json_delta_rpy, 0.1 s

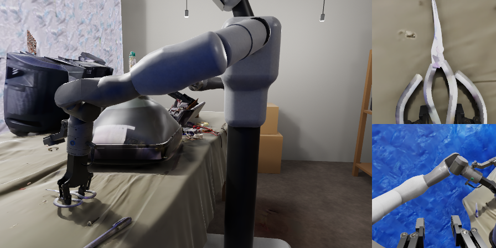R 277 -73 343, 25 95 17, 71 -6 -70, 32. L 476 431 24, 21 -6 -98, -42 -91 -3, 32. Camera 102 1006 359, 12 -97 -21, -99 -12 0

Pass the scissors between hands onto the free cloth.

{"right": {"grip": 0.45}, "left": {"position": {"x": -0.1, "y": 0.1, "z": -1.0}, "grip": 0.00}}
